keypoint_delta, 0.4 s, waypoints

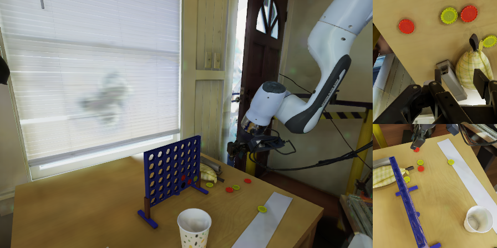R 217 336 758, -18 89 42, -91 1 -41, 47. Camera 479, 0 25 97, 100 -1 0

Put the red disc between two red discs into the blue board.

R553582596536528400544526403
